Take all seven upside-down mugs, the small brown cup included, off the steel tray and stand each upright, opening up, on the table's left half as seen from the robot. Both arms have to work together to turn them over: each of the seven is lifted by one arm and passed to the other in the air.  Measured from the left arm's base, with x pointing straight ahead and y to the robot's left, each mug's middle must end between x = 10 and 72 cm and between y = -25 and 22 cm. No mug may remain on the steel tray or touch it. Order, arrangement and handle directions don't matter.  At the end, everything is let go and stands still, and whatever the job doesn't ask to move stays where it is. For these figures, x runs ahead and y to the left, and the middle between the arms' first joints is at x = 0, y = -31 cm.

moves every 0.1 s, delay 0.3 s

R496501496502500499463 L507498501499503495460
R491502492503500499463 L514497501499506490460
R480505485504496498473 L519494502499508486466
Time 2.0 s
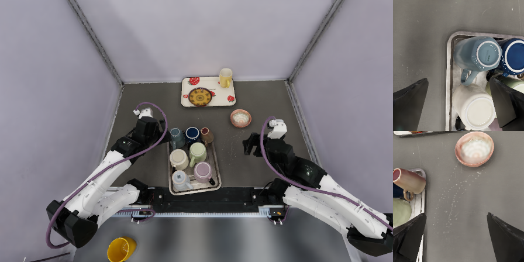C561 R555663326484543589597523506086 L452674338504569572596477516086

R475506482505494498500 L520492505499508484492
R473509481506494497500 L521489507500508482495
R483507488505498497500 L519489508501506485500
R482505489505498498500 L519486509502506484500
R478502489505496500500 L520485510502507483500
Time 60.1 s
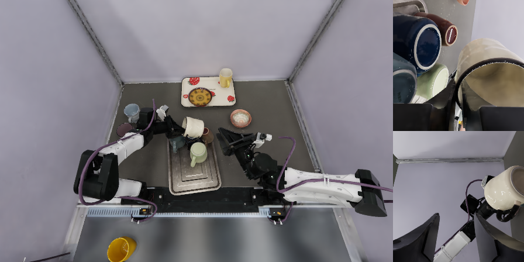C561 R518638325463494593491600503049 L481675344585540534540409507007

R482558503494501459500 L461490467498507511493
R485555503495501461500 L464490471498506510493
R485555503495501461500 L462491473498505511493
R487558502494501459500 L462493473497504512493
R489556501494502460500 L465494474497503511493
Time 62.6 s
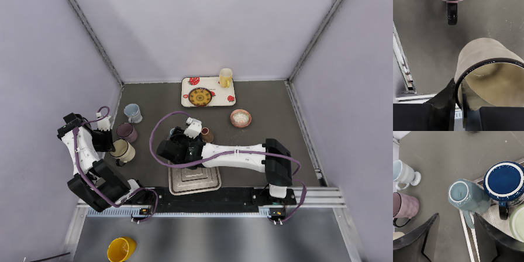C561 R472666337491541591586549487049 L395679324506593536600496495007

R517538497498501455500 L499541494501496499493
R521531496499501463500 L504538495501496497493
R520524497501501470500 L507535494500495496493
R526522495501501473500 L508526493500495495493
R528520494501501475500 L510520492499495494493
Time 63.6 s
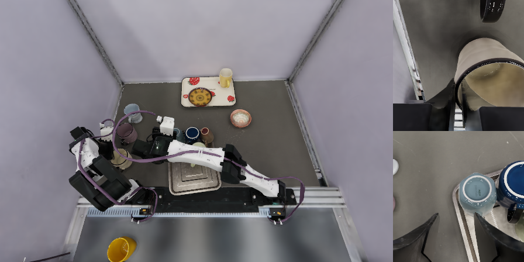C561 R458674341505546589597520484049 L388696321496593536600506495007

R524520494500500480500 L510510493499495494533
R521514496499500484500 L514503489497495492529
R517506497498500489500 L517495487496496491500
R512499499499500493500 L515477489496497491500
R508497500499501496500 L514465492497499493500
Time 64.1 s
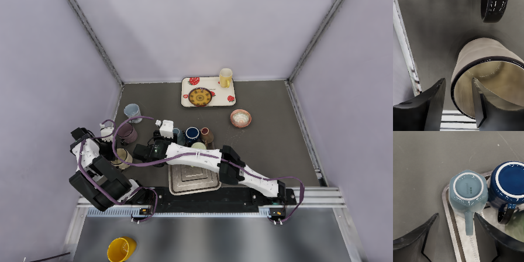C561 R461679339511543590598508485049 L388698321496593536600506496038

R505496500 L509457496499499495500
R502496500 L508459498500499497500
R499496501 L509467496500499496500
R497498501 L508472496500499496500
R497499501 L507475498500499497500
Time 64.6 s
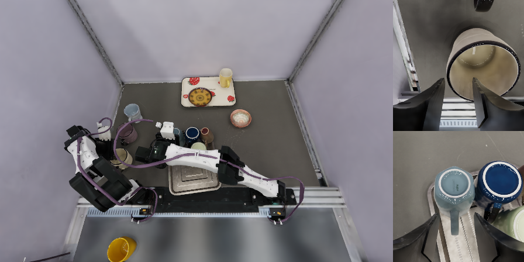C561 R465681339515543589599498484049 L389690319499594533600502498039

R497500501 L506477499
R499501501 L506481499
R499502501 L506483500501500498500
R499502501 L504484501502500498500
L503483502503500499500
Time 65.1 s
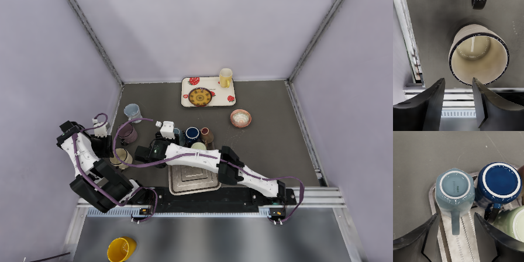C561 R465679339515543589599500484049 L389683319499594533600501499039

L502483504503500500500
L502485503
L503487502
L504489501
L505490500
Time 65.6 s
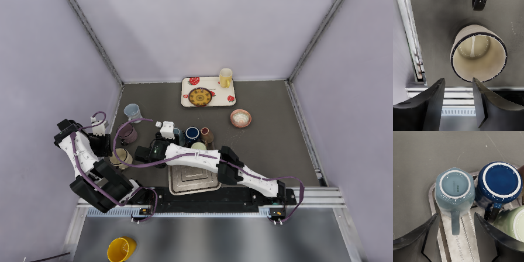C561 R465680339515543589599499484049 L389681319498594534600502499039

L505490500
L504491500
L504494500
L503497500
L502499500
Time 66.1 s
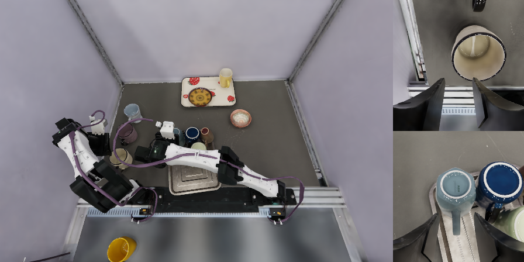C561 R465680339515543589599500484049 L389679320498594534600502499039

hold
hold
hold
hold
R500505500
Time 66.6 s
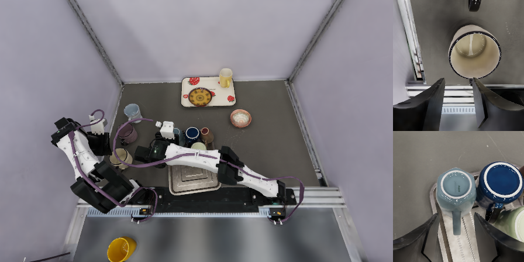C561 R465680339514543589599500484049 L390678319500594535600501499039

R500510500500499500500
R500523501
R502533501499498499500
R500529501
R498523501500498504500
R495513502501498506500
R495509501501499506500
R495500501501499506500
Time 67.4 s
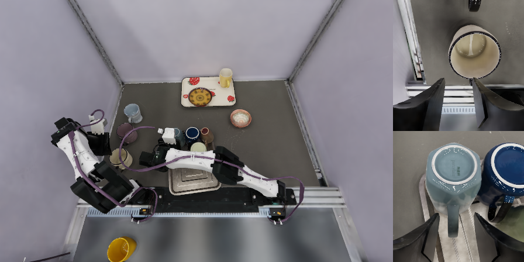C561 R466694338516543589599495485049 L390677319500594535600501499039

R496496501500499505500
R500495500500499503500
R501493499
R501491499
R501489499
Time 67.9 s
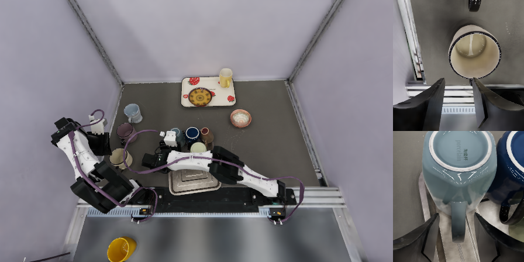C561 R464701339514543589599499486049 L390677319500594535600501499039

R502489499
R503489499
R502489499499500501460
R501488499500500502460
R499490500500500502464
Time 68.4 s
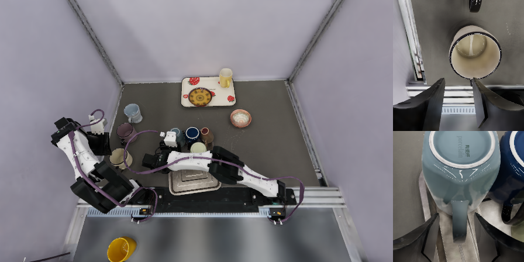C561 R464702339513543589599499486049 L390677319499594535600501499039

R500494500500500501488
R501494501501500501488
R501494501501500500488
R503489501501500499490
R505484501501500497490
